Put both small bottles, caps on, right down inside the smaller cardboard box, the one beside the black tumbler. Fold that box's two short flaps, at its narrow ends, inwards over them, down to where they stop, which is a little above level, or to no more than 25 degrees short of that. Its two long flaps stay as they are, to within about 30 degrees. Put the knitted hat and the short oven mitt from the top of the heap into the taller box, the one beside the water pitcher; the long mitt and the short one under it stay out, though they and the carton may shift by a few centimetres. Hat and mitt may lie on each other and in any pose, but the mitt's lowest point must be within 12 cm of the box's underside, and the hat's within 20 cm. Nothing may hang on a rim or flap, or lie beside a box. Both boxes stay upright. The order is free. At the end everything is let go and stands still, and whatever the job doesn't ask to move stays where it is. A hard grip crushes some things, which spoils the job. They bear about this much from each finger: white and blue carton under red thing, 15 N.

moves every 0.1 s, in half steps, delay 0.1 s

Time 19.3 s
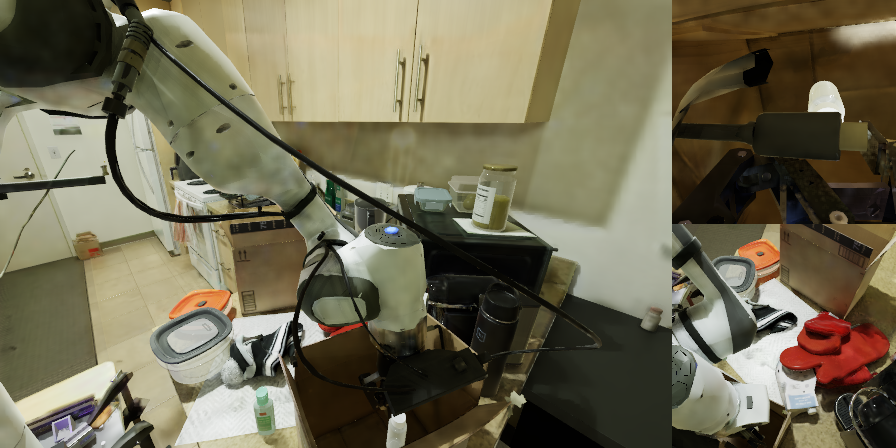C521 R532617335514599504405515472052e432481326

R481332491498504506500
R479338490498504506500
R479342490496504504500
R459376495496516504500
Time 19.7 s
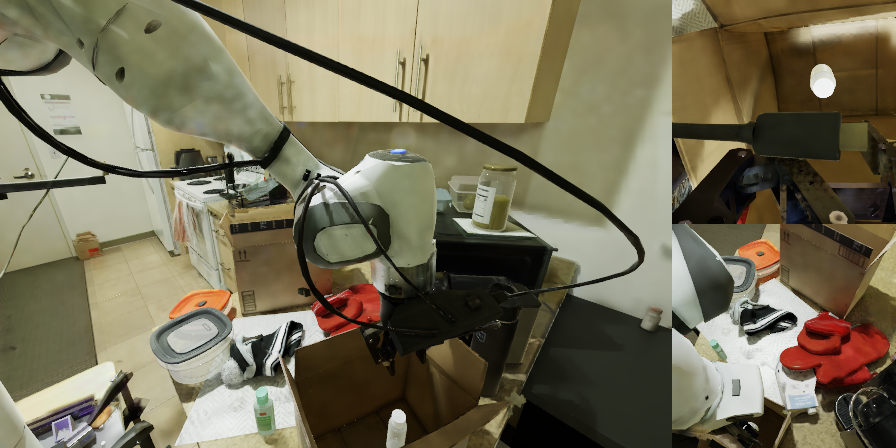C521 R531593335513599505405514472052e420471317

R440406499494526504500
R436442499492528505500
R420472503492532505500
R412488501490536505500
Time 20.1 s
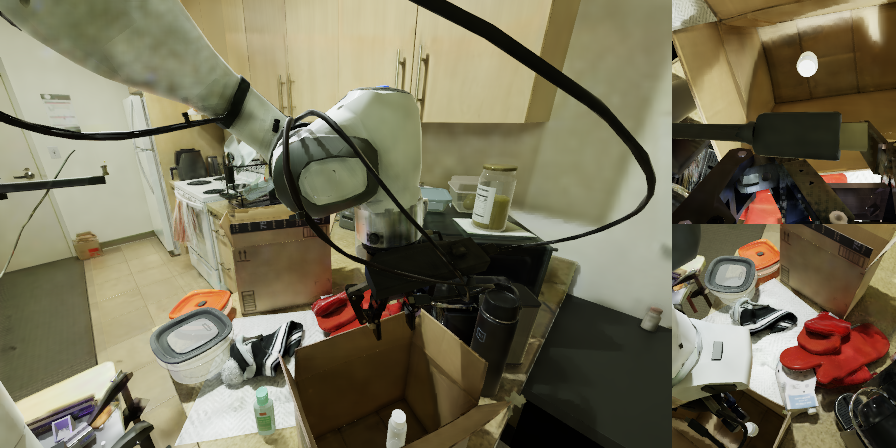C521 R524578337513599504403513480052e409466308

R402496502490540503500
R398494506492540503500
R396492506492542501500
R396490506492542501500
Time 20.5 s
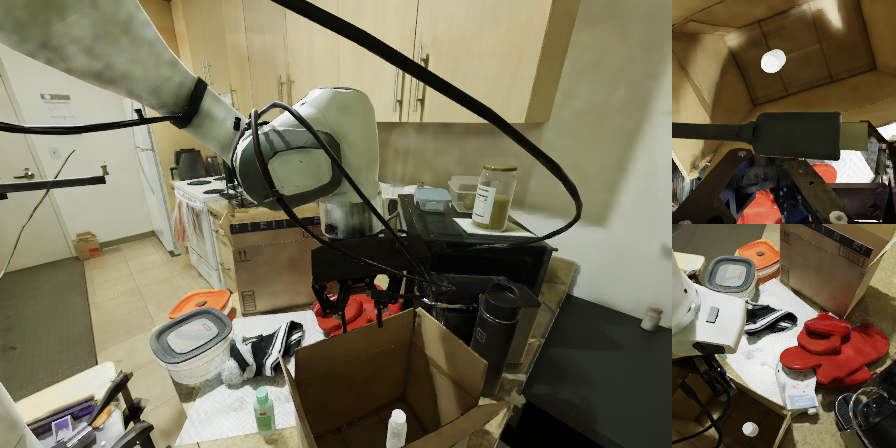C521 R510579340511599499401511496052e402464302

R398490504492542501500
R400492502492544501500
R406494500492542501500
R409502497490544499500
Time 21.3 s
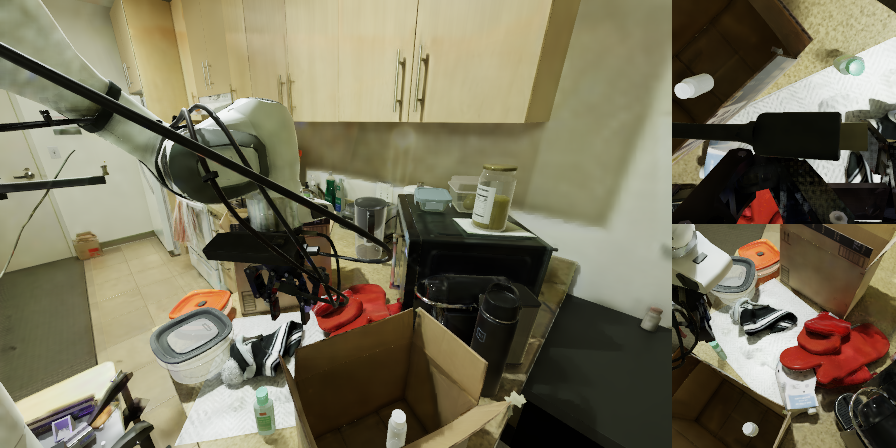C521 R480582347506599492405509531052e388463292

R441542489490530497500
R461534489492524495500
R475532492494522495500
R485530491494520495500
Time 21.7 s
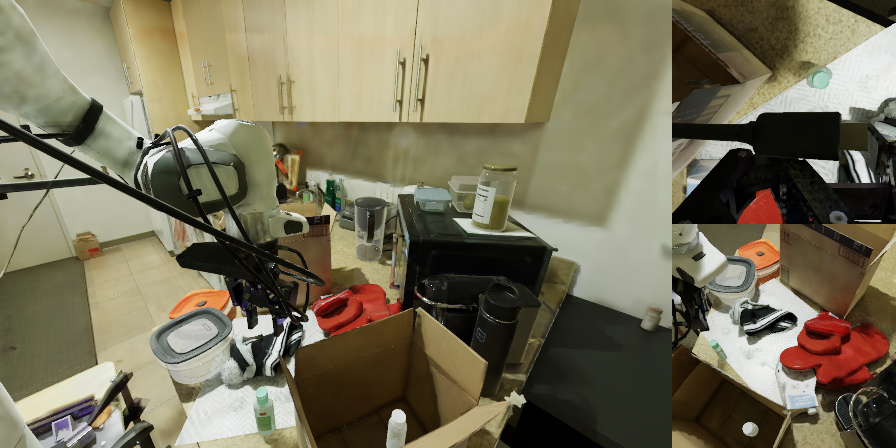C521 R469589348504599488409508541052e386463291

R491528493494518495500
R495526492494516495500
R502524494496514494500
R505522494496512494500
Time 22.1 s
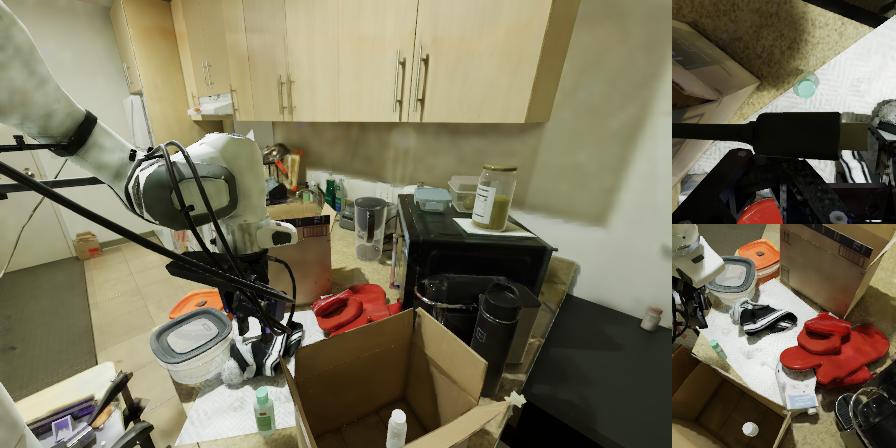C521 R464593348503599488412509546052e385463292

R509520493494512495500
R510518495494512495500
R512518495494510495500
R512518495494510495500
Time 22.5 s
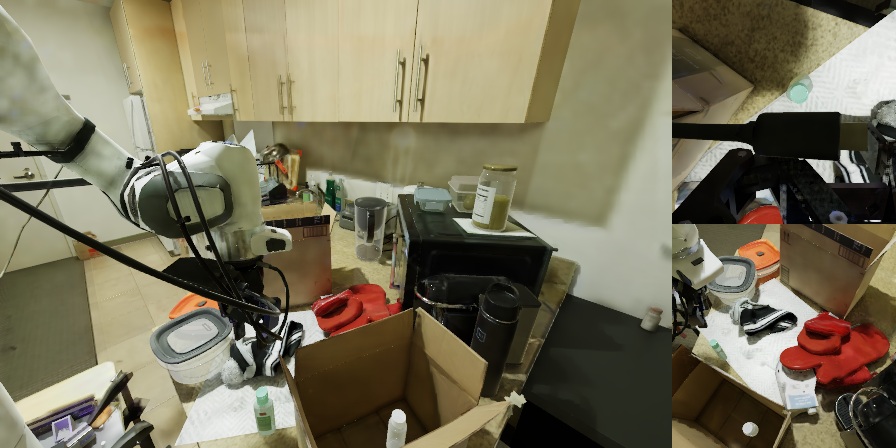C521 R462596348503599488413509549052e386463292

R516512495494510497500
R518508495494508497500
R522504494494508495500
R522502494494506495500
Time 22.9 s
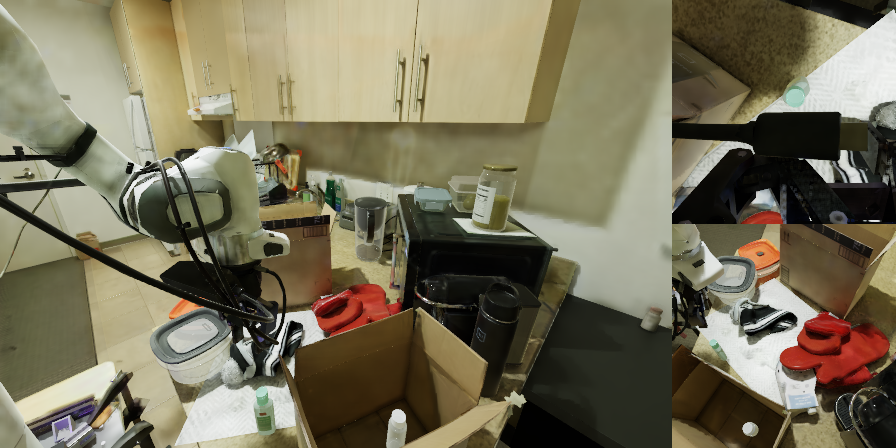C521 R461598348503599487414509550052e386463293

R522500494494506495500
R522500494496506496500
R522500494496506496500
R518500497
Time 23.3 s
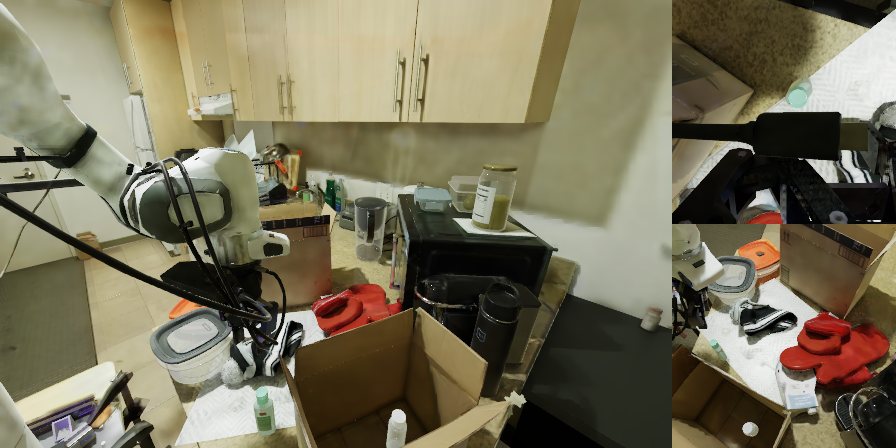C521 R462598348504599486415511551052e386463294

R514500499
R508500501
hold
hold
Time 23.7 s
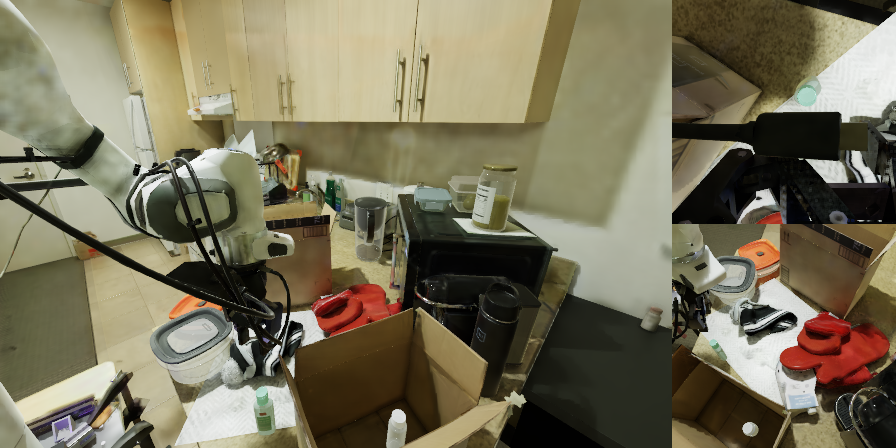C521 R464598347505599485416512552052e388463295

hold
R496498498
R496498498
R496498498
R496498498
R496498498
R496498498
R496498498
R498528494
R499558490
R501572488
R505592486
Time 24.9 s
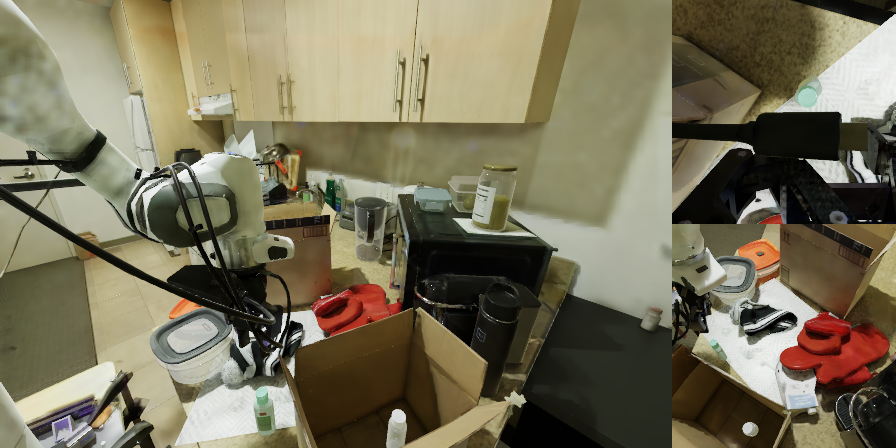C521 R464601347505599485415512552052e389463297

R509596487
R511594487
R509572489
R509562489
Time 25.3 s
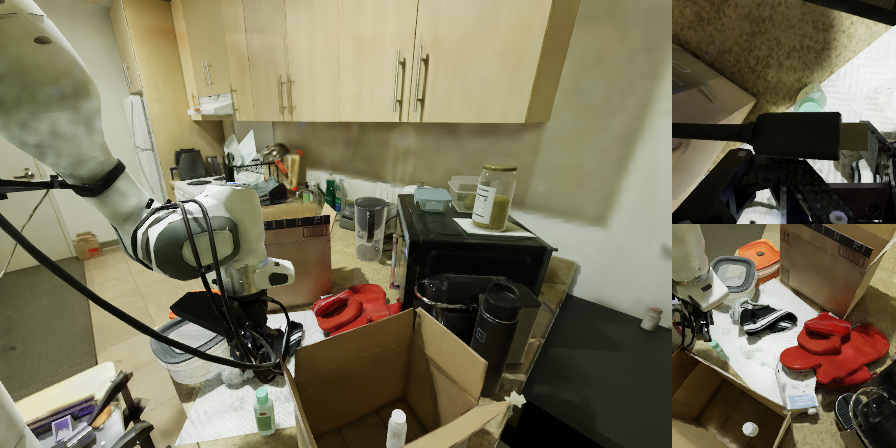C521 R464612345505599485415512552052e397463304

R511552491
R511546493
R511542493
R511538493
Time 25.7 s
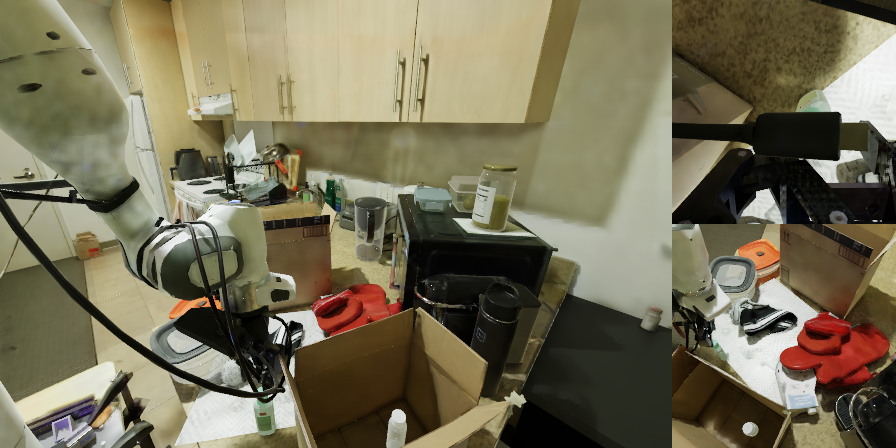C521 R464619344505599485415512552052e403465310

R511534493
R513532493
R513530493
R513528493
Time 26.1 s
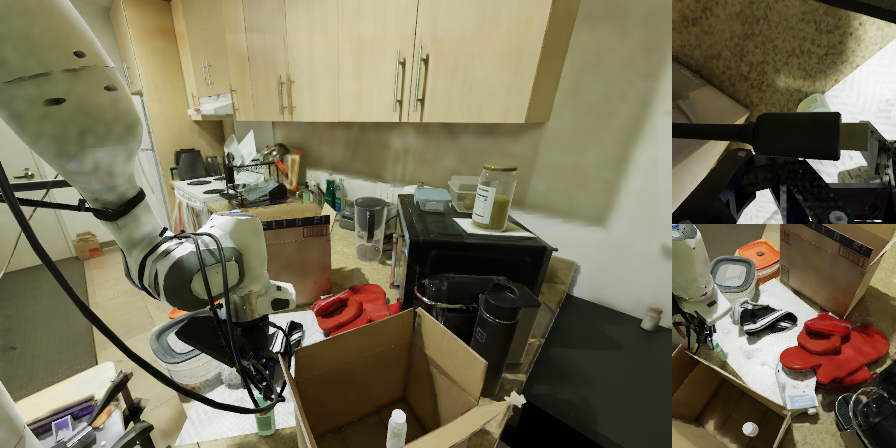C521 R464623344504599485415512552052e406466313

R514524495
R514518497
R514514497
R514510497
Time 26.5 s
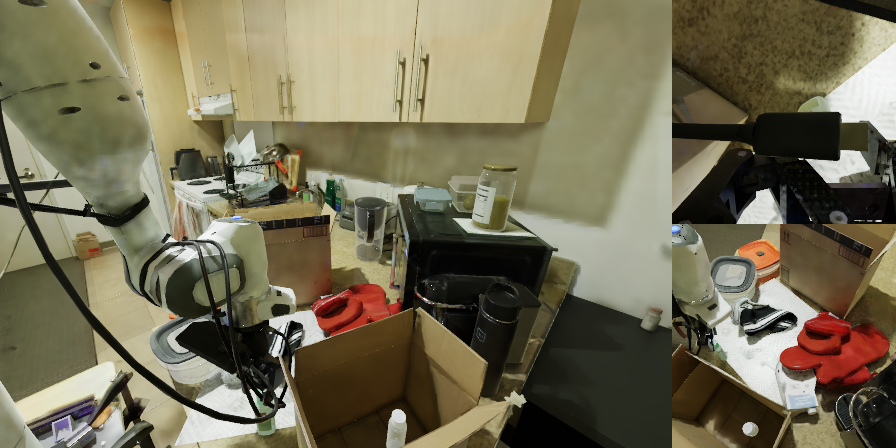C521 R463625343504599485415512552052e408467314

R514508497
R512506497
R508506499
R504504502
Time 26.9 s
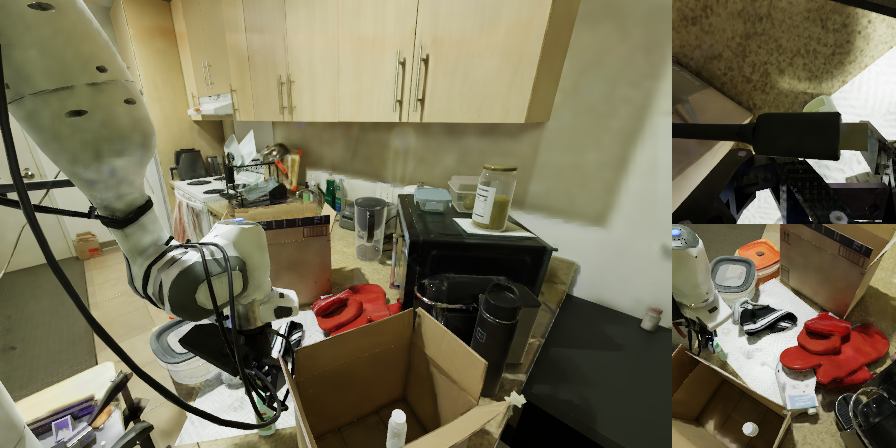C521 R465626343505599485416512552052e409467315

hold
hold
R496498502
R496498502
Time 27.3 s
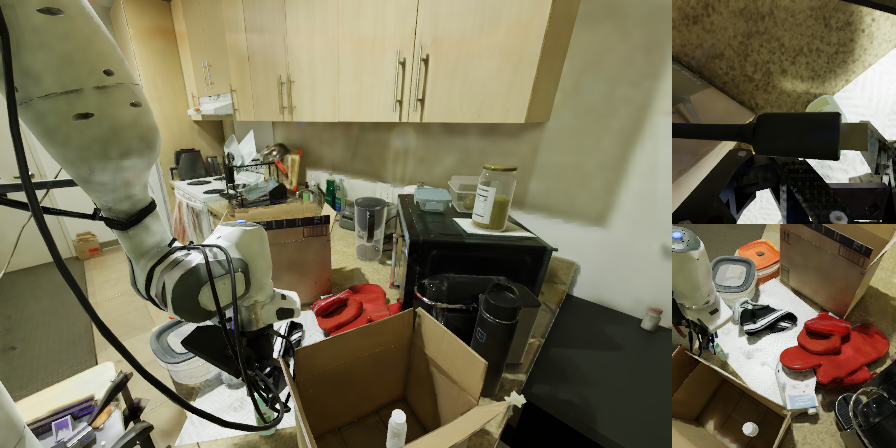C521 R466627343505599485416512552052e410467316

R496498502
R496498500
hold
hold
hold
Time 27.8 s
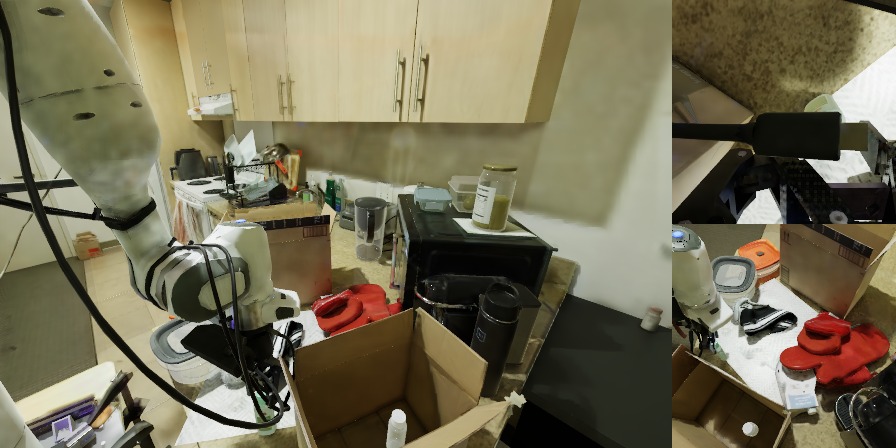C521 R466627343505599485416512552052e410467316

R498498498500500500460
R498498498500500500460
R498498498500500500460
R498498500500500500460
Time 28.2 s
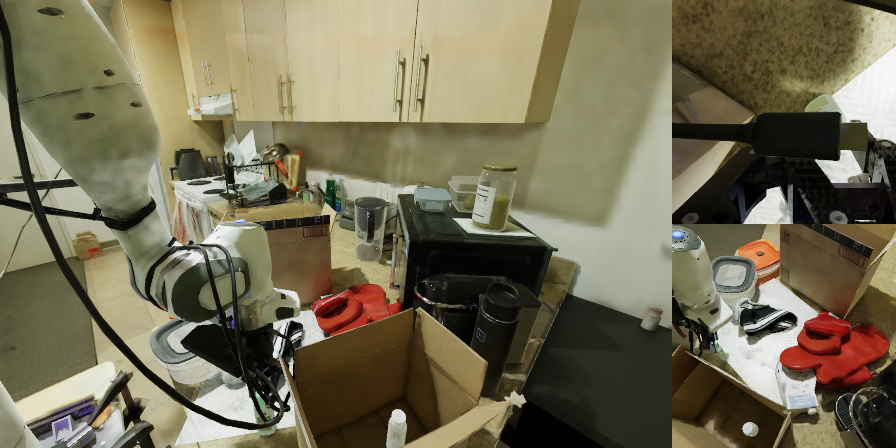C521 R466627343505599484416512552036e410467316

R498498500500500500469
R498498500500500500477
R498498498500500500478
R498498498500500500478
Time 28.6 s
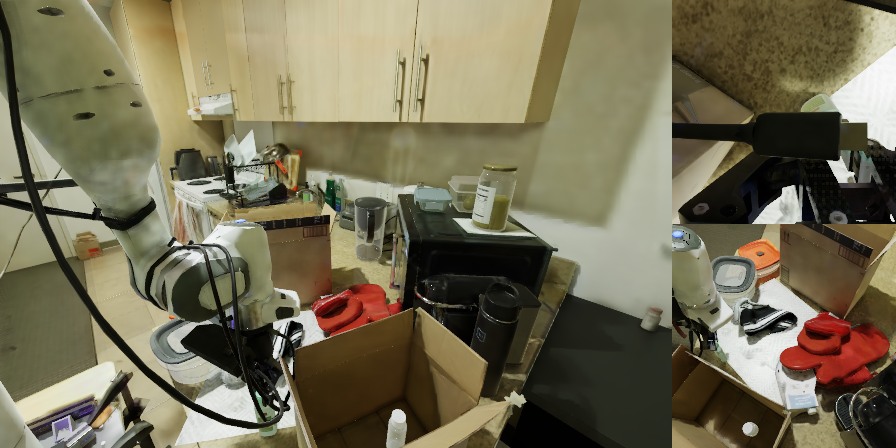C521 R465627343505599485416512552023e409467315

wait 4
R502450500
R504400500
R516358501500488500490
R525330506502476502490
R533320507504466502490
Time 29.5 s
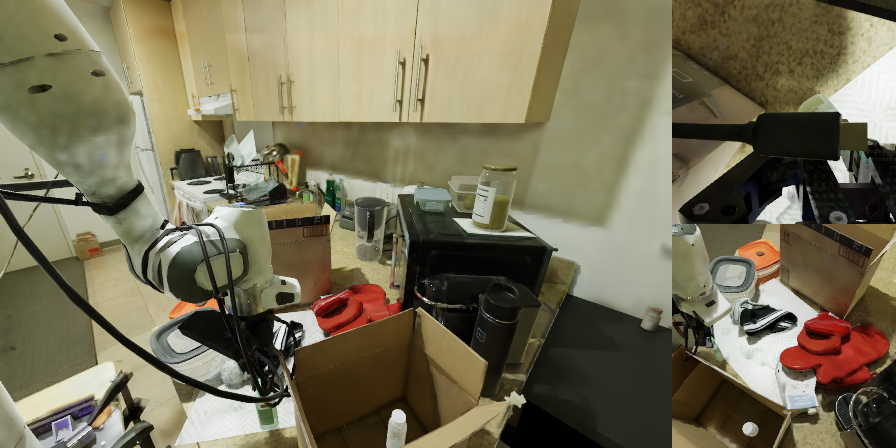C521 R467616342506598483415514551022e402465308

R535322509504460504490
R537328507504458504490
R537334509504458506490
R539338511502456506490
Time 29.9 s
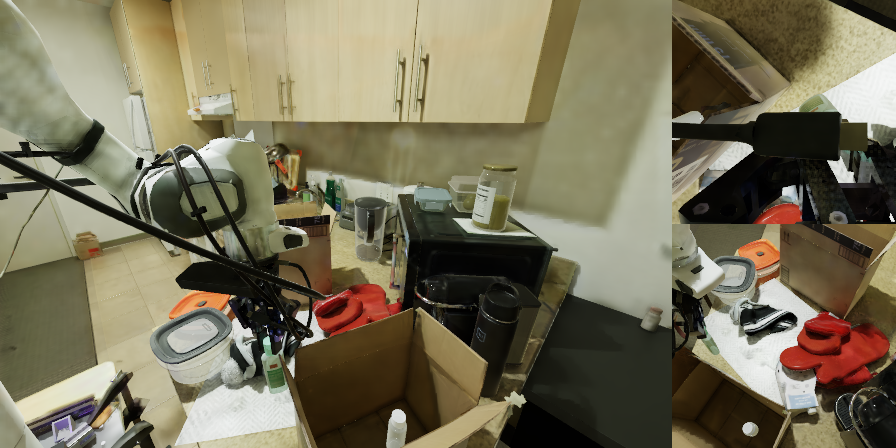C521 R473590342510598484408515536022e386463292

R541338513502456506490
R549342510502454506490
R557346507503454508490
R566380497503454508490
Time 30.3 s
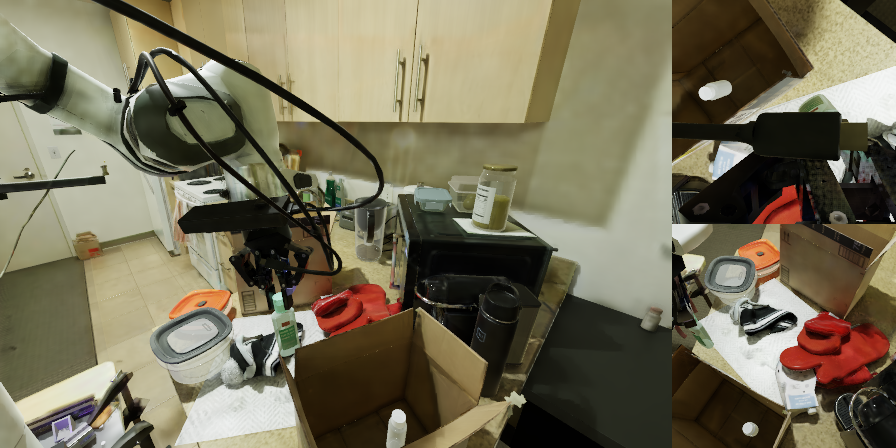C521 R480567341513598487403516517022e379465283

R573410488501454508490
R573440484501456508490
R578466478499456508490
R584482473498458506490
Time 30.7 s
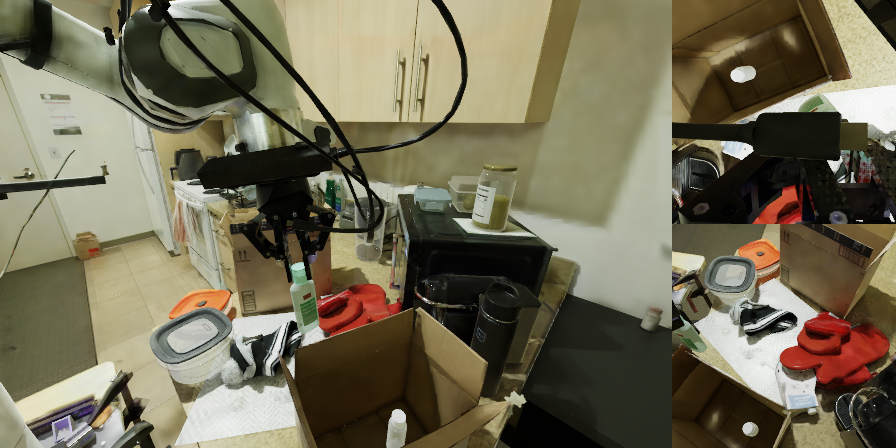C521 R490553337515598490401515498022e379466281

R592492468498458506490
R579496480498466504490
R583502481498464502490
R589506483500460502490
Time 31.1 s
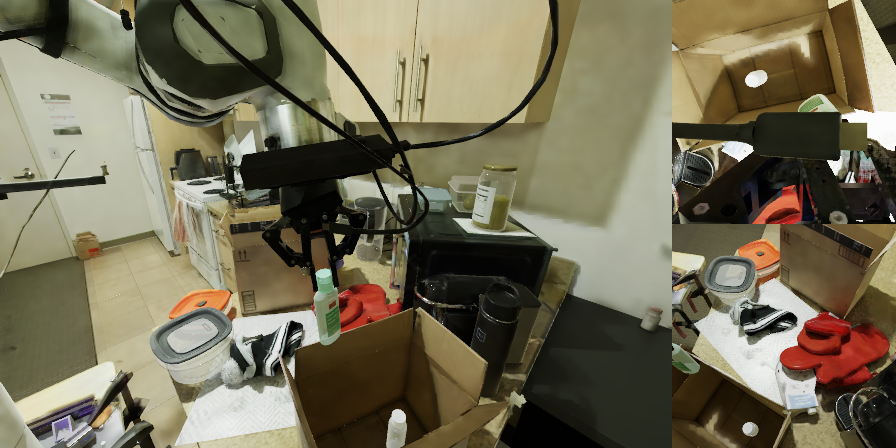C521 R499552329514599492402513482022e383465282

R595510480500458502490
R587534483500466502490
R576558492500474500490
R566576499500480500490
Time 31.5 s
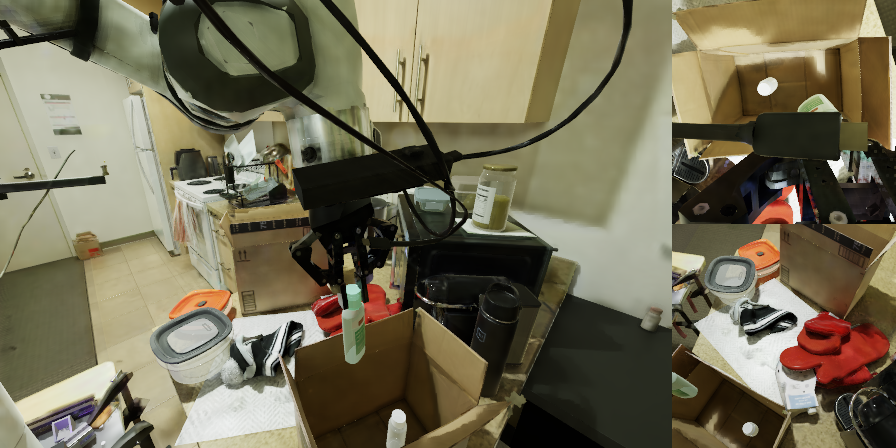C521 R508555323515599494406512467022e389464285

R551590508500484500490
R535598513500488500490
R525602516502490500490
R520580518502492500490
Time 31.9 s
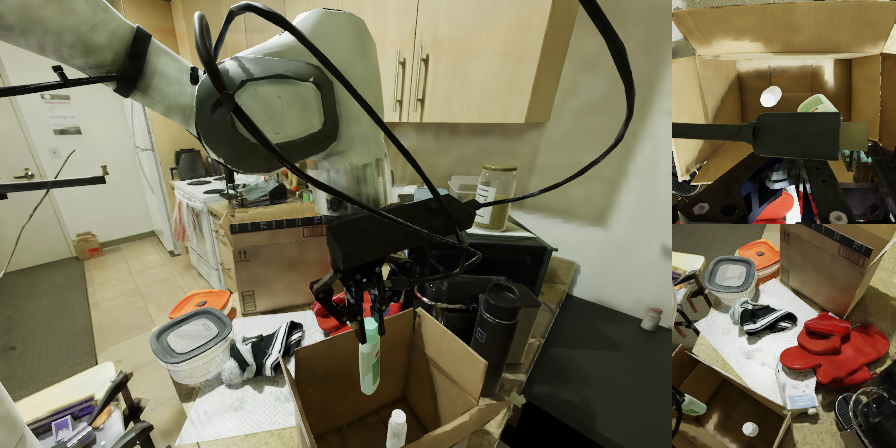C521 R513567321515599494408511463022e395464290

R519580516502492500490
R519582514502494498490
R519592514504494498490
R519580510502494498490
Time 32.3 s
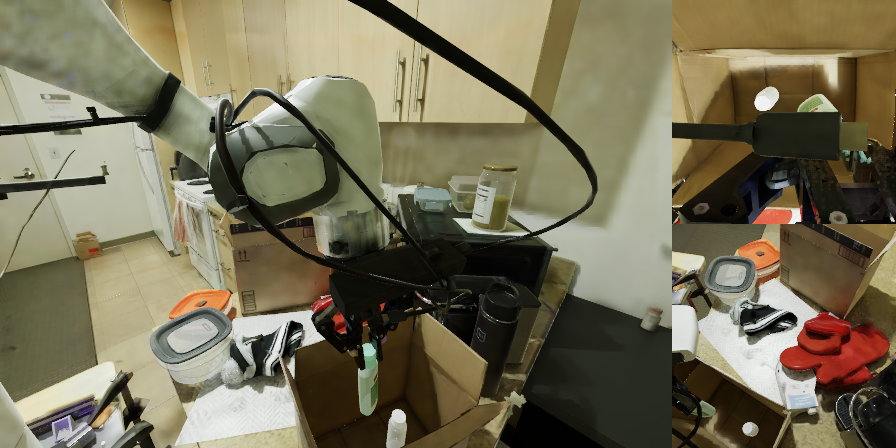C521 R513579322514599494408511462022e400464296

R519584509502494498490
R521586508500494498490
R521596508500494498490
R521582506500494498490
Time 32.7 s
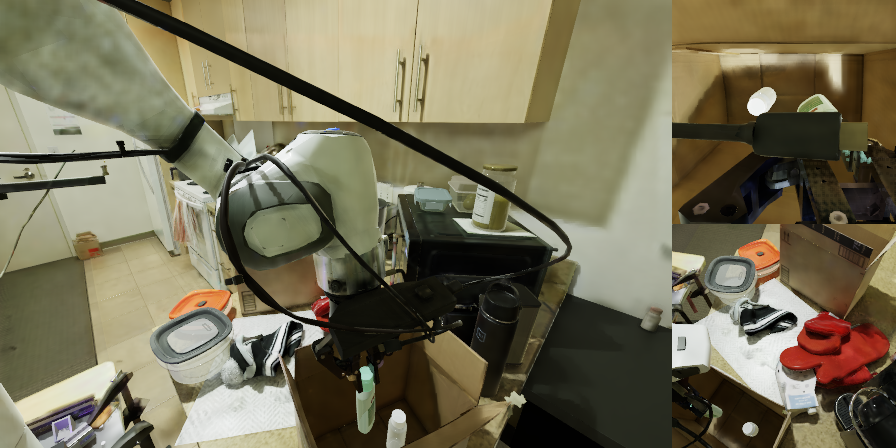C521 R513591323514599495408512462022e406465302

R522586504500494498490
R522590504500494498490
R523596506500494498490
R520586504498494498490
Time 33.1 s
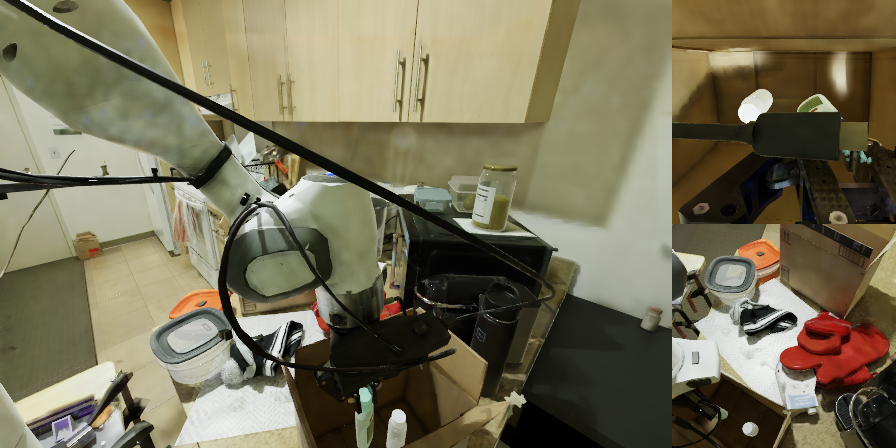C521 R513602323514599496408512462022e412467311

R522582498496494496490
R522574496498494496490
R522564498498494496490
R520556498
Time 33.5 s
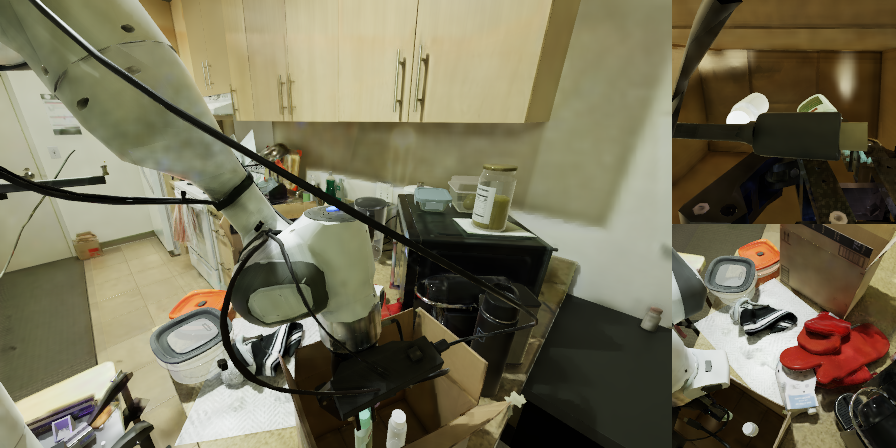C521 R513613324514599495408511462022e419471318

R520548498
R520542500
R522538500
R522534500
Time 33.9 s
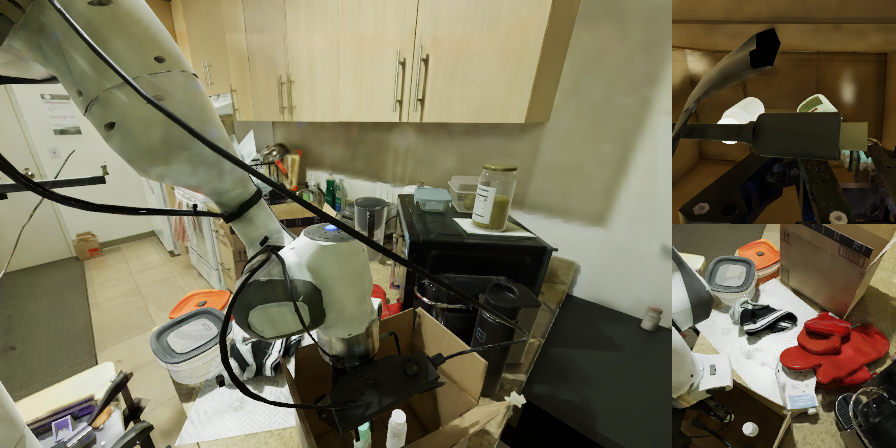C521 R512619323515599495408511461022e422473321

R522534500
R522534500
R520530500
R520524502
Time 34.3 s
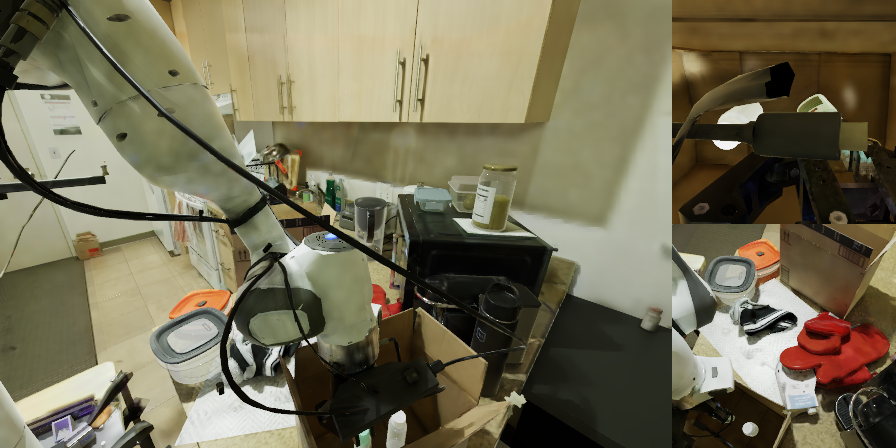C521 R513621323515599495409511461022e424475322

R520520502
R520516502
R520516502
R518514501
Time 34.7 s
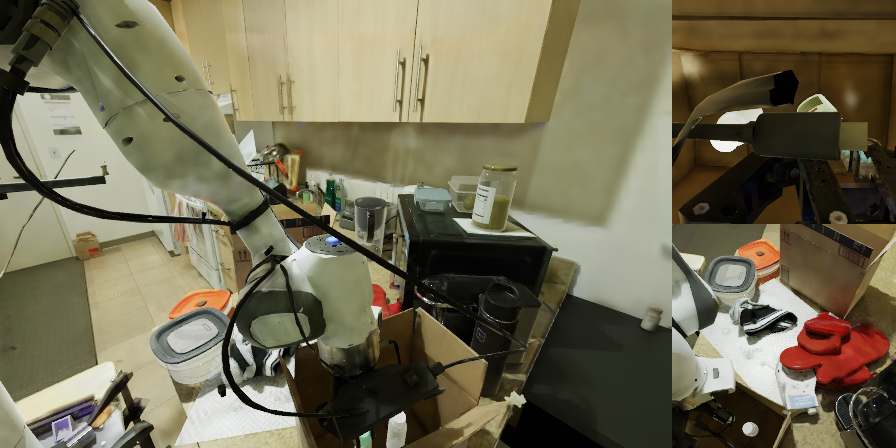C521 R513622323515599495409512461022e425475323

R516514501
R512512499
R506508500
hold
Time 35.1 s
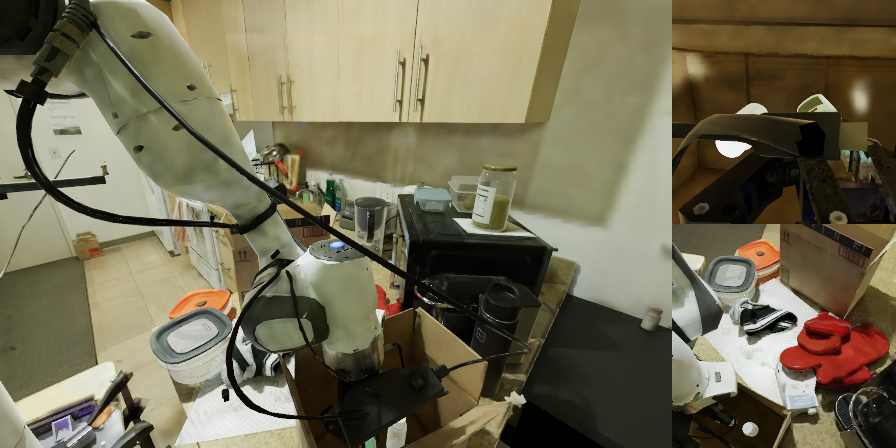C521 R515624323516599495409512460022e427477324

hold
R498496502
R498494502
R496494502
R496496500
R496496500
R496496500
R496496500
R496496500
R496496500502502502530
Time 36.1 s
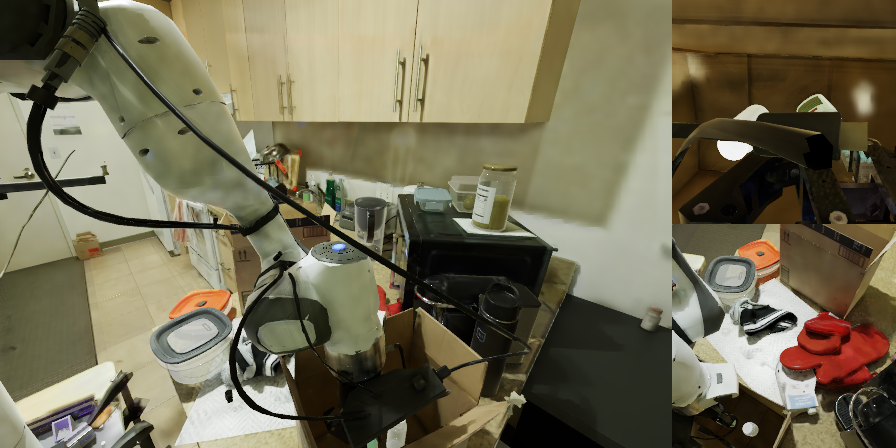C521 R516625323516599495410512459022e428477324

R496496500502502502530
R494498500502502502530
R494500500500500502522
R492502499500500502513
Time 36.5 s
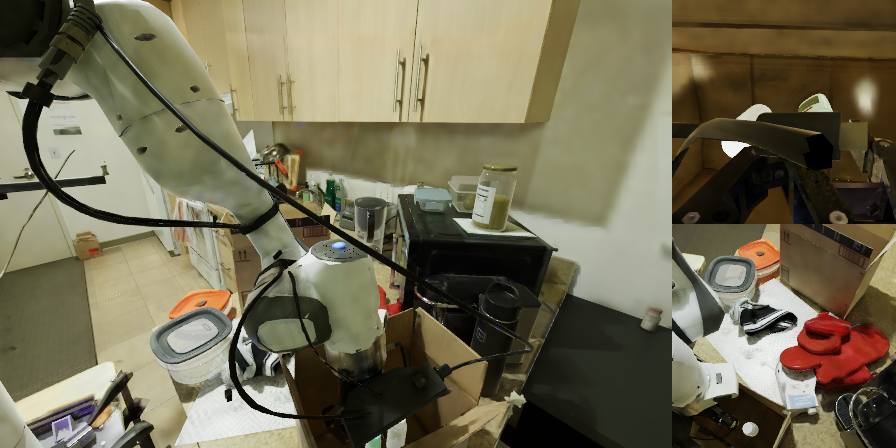C521 R516624323516599495409513460043e428477324

R492504501500500502505
R494502500
hold
hold
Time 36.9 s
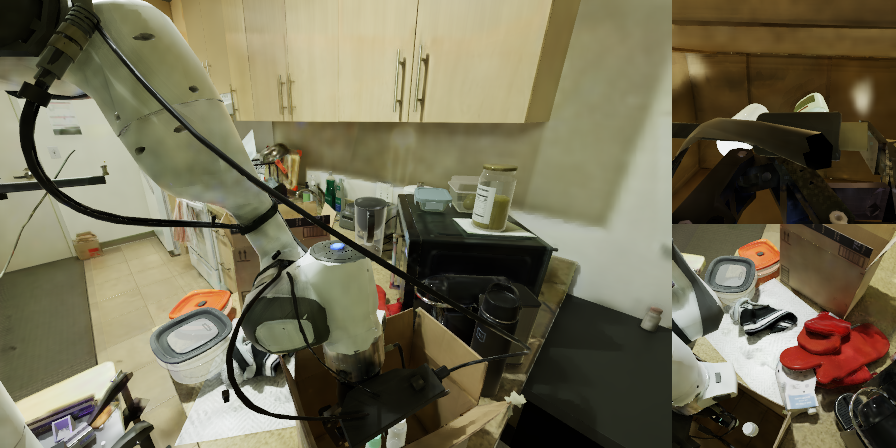C521 R515624323516599495409512460052e428477324

hold
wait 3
R502454500
R502408500
R502364498
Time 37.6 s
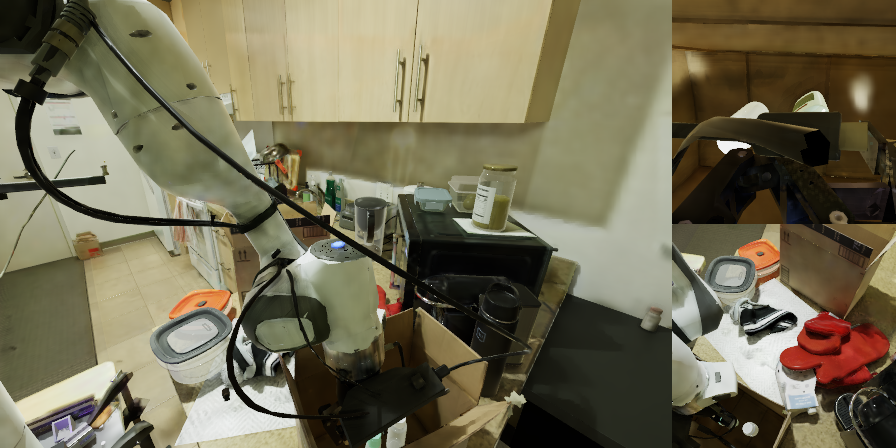C521 R515622323515599495409512459052e426476322

R498338502
R494330504
R490332505
R503338508
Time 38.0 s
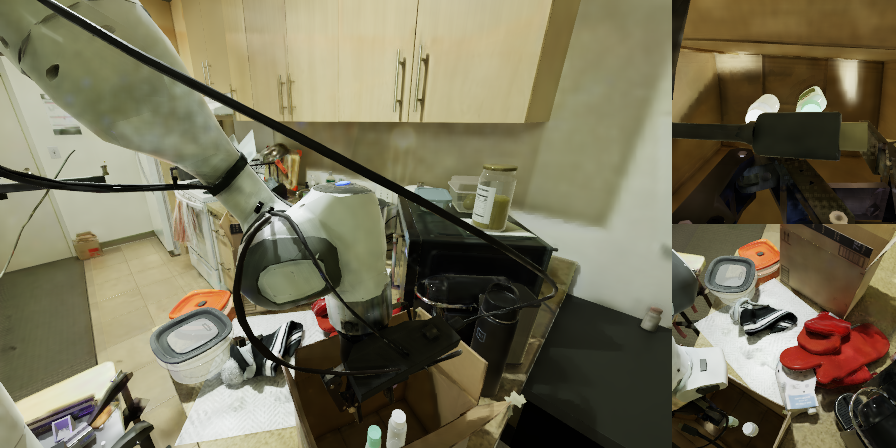C521 R516601323515599495410512458052e414468312

R517344513
R546390524504504496500
R573434532503504494500
R591474539503504492500
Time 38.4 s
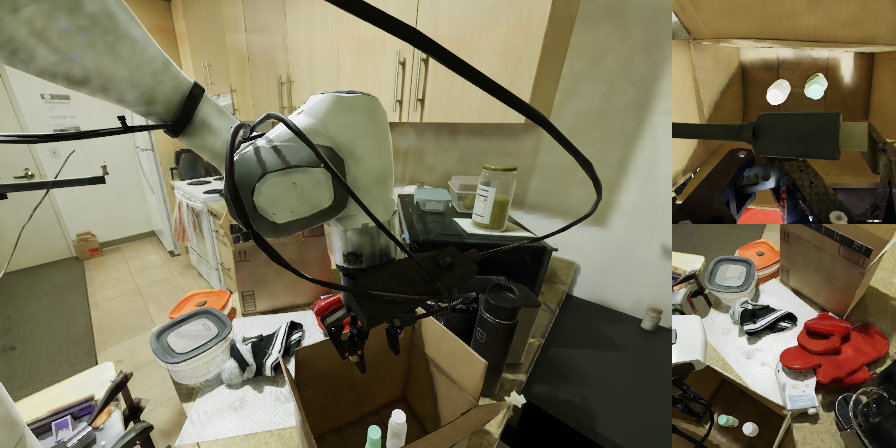C521 R518579325516599499410514459052e403464300

R577498532
R589510533498500494500
R599512536500500494500
R614510541501500492500
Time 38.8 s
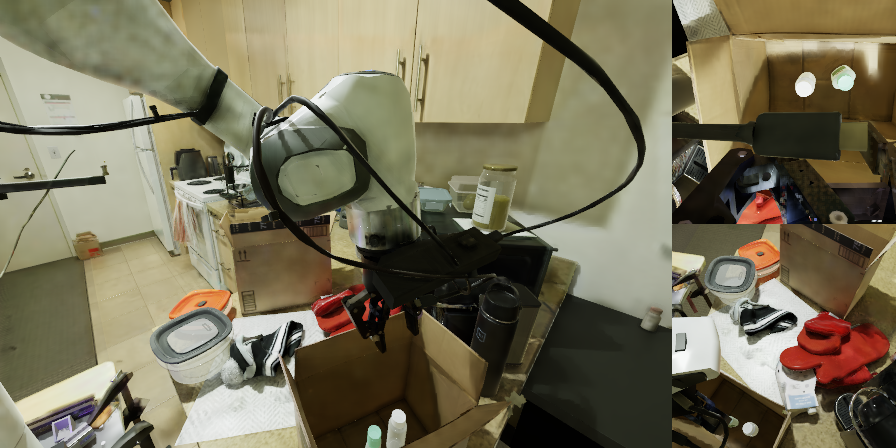C521 R526576330518598503410518461052e407465304

R599510532499500490500
R603510534497498490500
R607510535499498490500
R618508543501498488500
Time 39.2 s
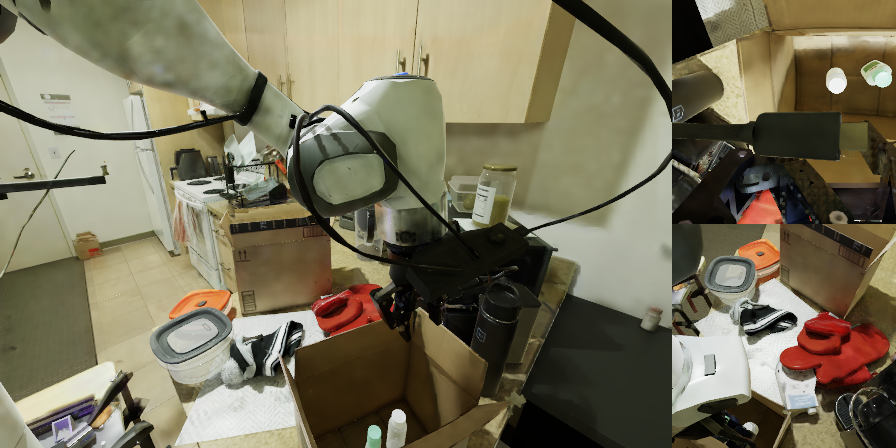C521 R536575335520598507410521462052e414468312

R599510532499498490500
R601514534499498490500
R603516538501500492500
R614514543503500490500
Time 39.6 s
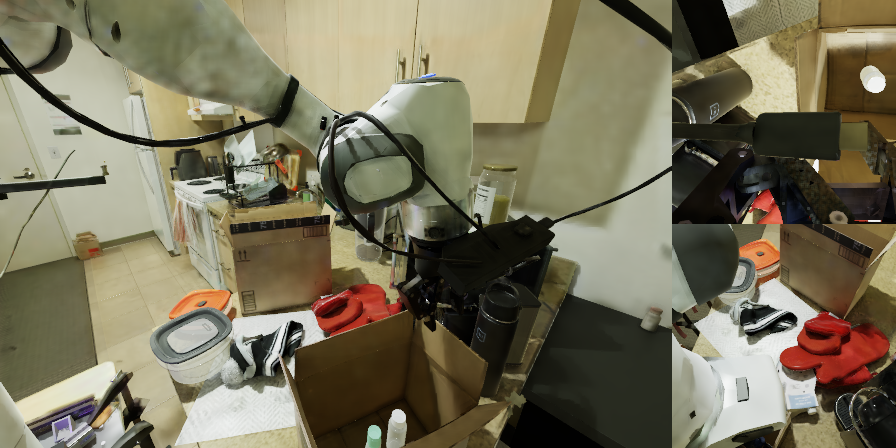C521 R547574340524597510411526463052e421472318

R595516534501498492500
R583546529500498494500
R573572528
R560572523
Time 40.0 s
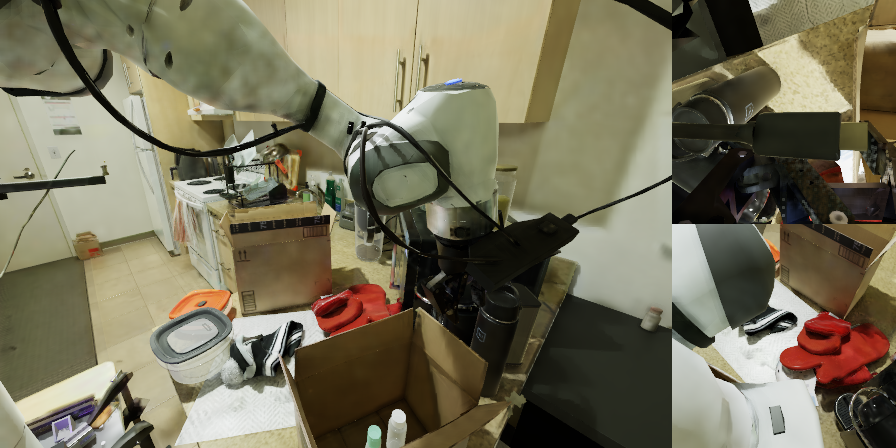C521 R557575344527595513412530464052e427476322

R531568510
R504558498496498494500
R477542488498498494500
R456530479500498494500
